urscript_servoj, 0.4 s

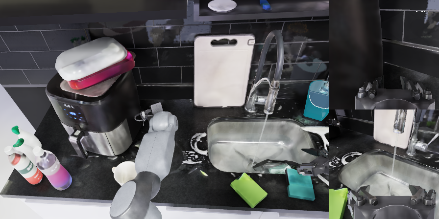R joints 36 -20 -100 129 72 -9 10, 430 -329 122, 80 23 -56, 27 -96 0, 89. L joints -3 -84 35 -32 -69 15 -34, 876 135 90, 87 15 -47, 16 -99 -3, 43. Camera 72 189 899, 68 -12 -72, -26 -96 -8
servoj([0.6199, -0.3485, -1.7511, 2.2432, 1.2489, -0.1568, 0.1780]) # right
rq_move(0) # right
servoj([-0.0575, -1.4718, 0.6031, -0.5633, -1.2094, 0.2659, -0.5973]) # left
rq_move(133) # left

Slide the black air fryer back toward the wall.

servoj([0.0090, -1.3686, 0.5800, -0.8425, -1.2347, 0.3188, -0.7561]) # left
rq_move(126) # left
